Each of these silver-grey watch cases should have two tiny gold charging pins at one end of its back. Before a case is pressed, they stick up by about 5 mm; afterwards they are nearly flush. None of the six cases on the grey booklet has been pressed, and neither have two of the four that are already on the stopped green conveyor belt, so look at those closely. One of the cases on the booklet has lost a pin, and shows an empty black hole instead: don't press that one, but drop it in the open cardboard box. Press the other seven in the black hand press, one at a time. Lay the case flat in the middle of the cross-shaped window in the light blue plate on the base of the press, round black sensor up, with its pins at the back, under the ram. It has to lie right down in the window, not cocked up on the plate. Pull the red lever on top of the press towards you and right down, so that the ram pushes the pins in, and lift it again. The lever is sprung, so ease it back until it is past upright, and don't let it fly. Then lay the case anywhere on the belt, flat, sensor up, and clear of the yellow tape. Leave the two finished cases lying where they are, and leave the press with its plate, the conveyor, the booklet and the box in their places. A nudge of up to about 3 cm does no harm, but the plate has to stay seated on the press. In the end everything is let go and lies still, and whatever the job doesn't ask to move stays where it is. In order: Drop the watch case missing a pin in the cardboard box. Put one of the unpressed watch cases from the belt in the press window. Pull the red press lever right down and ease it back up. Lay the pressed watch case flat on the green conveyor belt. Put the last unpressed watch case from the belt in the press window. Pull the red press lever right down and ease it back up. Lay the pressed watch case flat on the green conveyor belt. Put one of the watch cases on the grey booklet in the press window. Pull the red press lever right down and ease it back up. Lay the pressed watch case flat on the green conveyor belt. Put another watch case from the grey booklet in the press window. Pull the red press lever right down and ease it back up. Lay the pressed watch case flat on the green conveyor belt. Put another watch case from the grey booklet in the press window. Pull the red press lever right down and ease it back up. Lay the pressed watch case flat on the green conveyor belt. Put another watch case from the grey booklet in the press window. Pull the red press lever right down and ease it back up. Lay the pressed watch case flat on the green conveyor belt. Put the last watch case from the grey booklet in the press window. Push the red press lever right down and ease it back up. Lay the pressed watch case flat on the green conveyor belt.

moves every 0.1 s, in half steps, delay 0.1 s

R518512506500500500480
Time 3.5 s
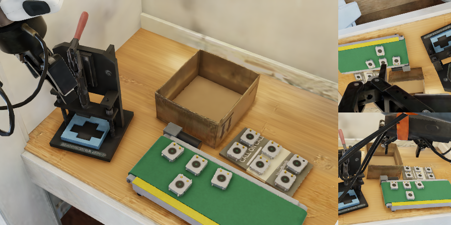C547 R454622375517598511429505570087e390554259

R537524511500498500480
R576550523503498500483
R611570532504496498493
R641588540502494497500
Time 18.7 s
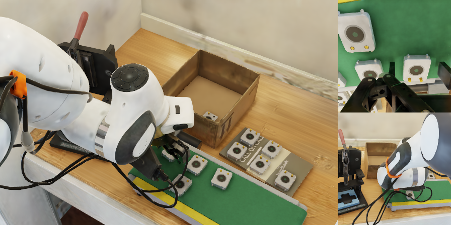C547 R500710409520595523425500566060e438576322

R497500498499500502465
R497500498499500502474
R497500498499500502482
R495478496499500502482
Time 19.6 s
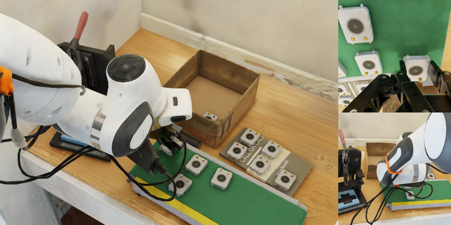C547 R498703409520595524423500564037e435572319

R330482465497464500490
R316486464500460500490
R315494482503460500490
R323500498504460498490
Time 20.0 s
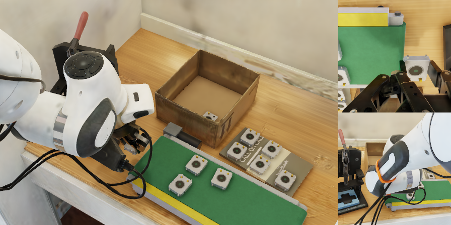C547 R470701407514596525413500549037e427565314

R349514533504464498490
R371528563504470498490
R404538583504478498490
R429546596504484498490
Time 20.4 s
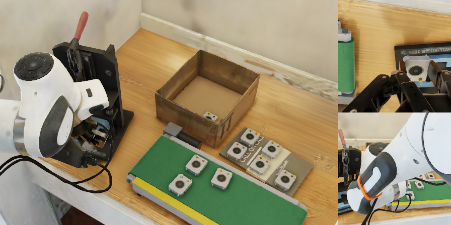C547 R450703410510596527406500535037e421564315

R465552599503490500490
R491554597504494498490
R512548583
R519542570
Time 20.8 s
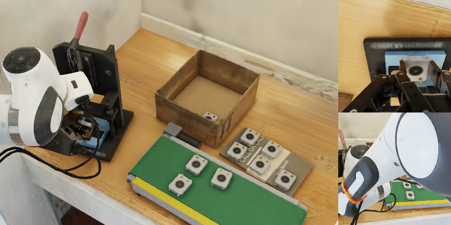C547 R441708421508596528404500529037e420569322

R517530551
R512520537
R508512526
R507508520
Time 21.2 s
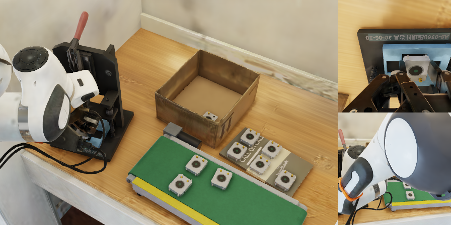C547 R443711426509595528404500529037e421573327

R505508516
R505508516
R503508512
R503508510
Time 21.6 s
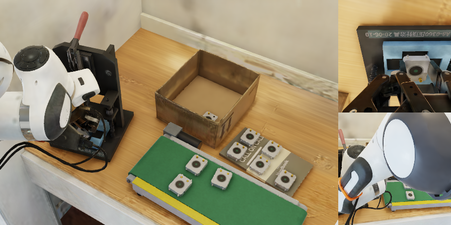C547 R443712428509595529404500529037e421574328

R501504506
hold
hold
hold
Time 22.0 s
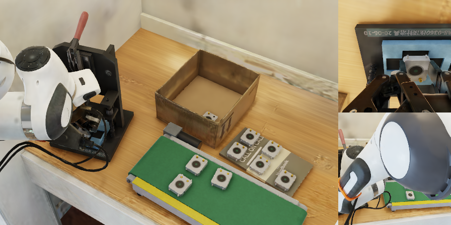C547 R443712429509595529404501529037e421575329

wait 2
R500504500
R500508500
R500514500
R500518500
R500514500
R500510503
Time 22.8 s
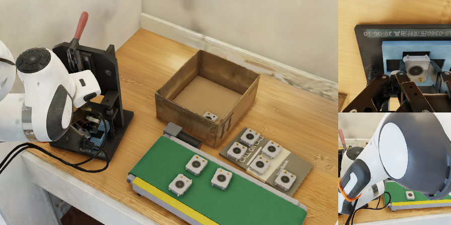C547 R444714429509595529404501529037e421575330

R500506503
R500502503
hold
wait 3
R500502503502502501519
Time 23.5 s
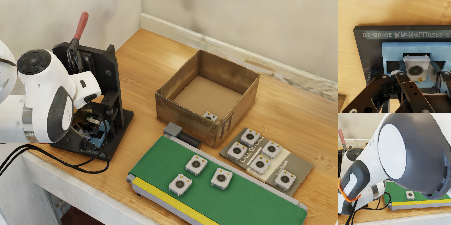C547 R444714429509595529404500529037e421576330

R500500500500502500518
R500500500499500502519
R500498500499500502511
R499488494
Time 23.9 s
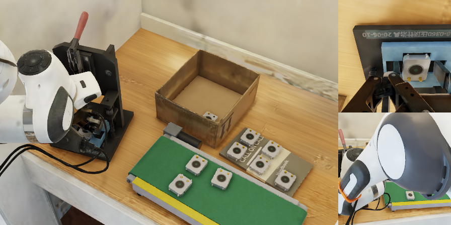C547 R444714429509595529404500530055e421576330

R497476488
R492454471
R486432456
R480392437499500502460
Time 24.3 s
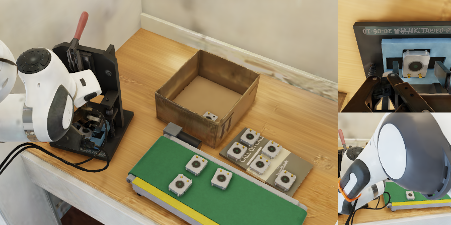C547 R444712430510595531404500530056e421574329

R475360421496498502460
R477330425493498502460
R484312432493498502465
R487306445493498502475
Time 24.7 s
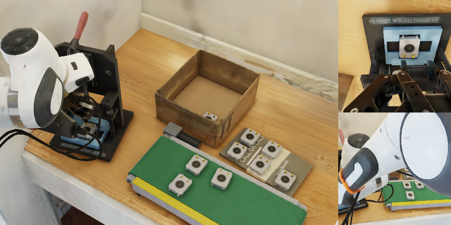C547 R442694427510594532405500530028e418565317

R488312453493498502485
R492322471495496504495
R496328492495496504500
R505340526495496504500
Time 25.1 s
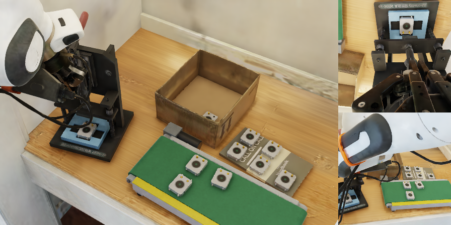C547 R443662425512594532405501531008e413556301

R513350553494494505500
R516366581494494505500
R520380601494494508500
R524408617494494508500
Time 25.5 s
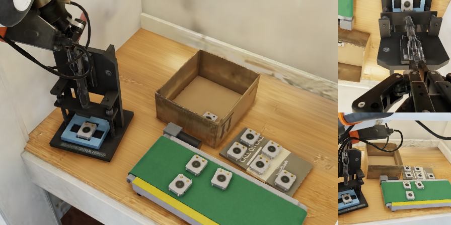C547 R447638434513594532405503532008e413556300

R525432625494492508500
R525470625494492508500
R525496622494492508500
R519528597492492507500
